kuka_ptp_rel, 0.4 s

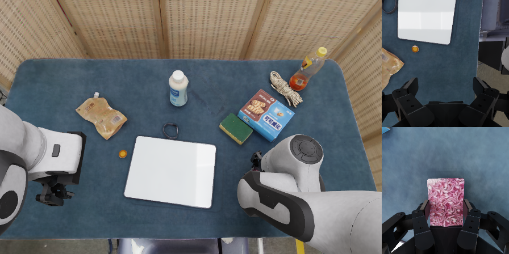R joints 2 2 -3 -160 1 163 17, 377 -261 52, 0 0 -100, -90 -44 0, 52. L joints 1 -40 1 -154 -1 113 46, 331 253 292, -1 -3 -100, -100 -2 1, 85. Camera 231 -4 852, 37 -3 -93, 1 -100 3

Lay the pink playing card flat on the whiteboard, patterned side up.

R: PTP_REL {A1 0.35, A2 0.01, A3 -0.23, A4 0.00, A5 0.07, A6 0.02, A7 0.07}
R: GRIP(12.0)
